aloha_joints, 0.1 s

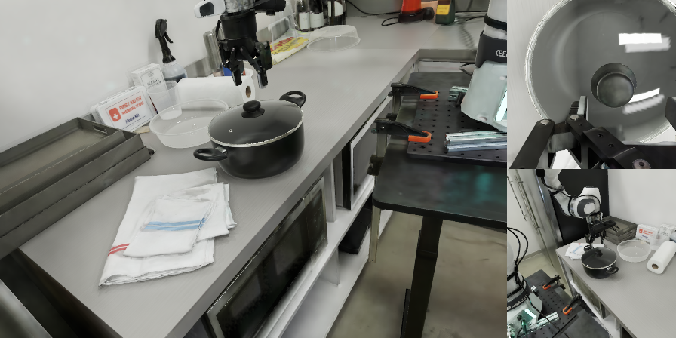R joints 11 15 -6 -135 3 149 -73, 510 41 201, -1 0 -100, -97 25 1, 72. Camera 117 720 476, 45 -71 -55, -89 -43 -17
[0.189, 0.256, -0.109, -2.356, 0.054, 2.609, -1.276, 0.85]

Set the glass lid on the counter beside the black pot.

[0.189, 0.263, -0.107, -2.354, 0.057, 2.614, -1.277, 0.86]
